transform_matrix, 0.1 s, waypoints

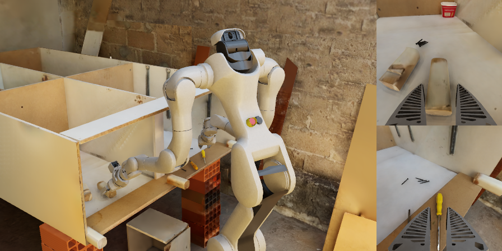R 616 -306 114, 65 -34 -68, -46 -89 0, 38. L 569 341 23, 72 10 -68, 15 -99 1, 77. Base. Camera -1198 945 1057, 80 -50 -34, -53 -85 0
right matrix: 0.604 -0.460 0.650 0.616 -0.313 -0.888 -0.338 -0.306 0.733 0.001 -0.680 0.114; gripper: 0.038
left matrix: 0.672 0.151 0.725 0.569 0.111 -0.988 0.103 0.341 0.732 0.011 -0.681 0.023; gripper: 0.077
base: 0.000 0.000 0.000

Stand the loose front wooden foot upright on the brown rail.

right matrix: 0.613 -0.458 0.644 0.616 -0.304 -0.889 -0.343 -0.306 0.730 0.015 -0.684 0.113; gripper: 0.040
left matrix: 0.668 0.150 0.729 0.570 0.106 -0.989 0.107 0.342 0.737 0.006 -0.676 0.023; gripper: 0.078
base: -0.001 -0.001 0.000
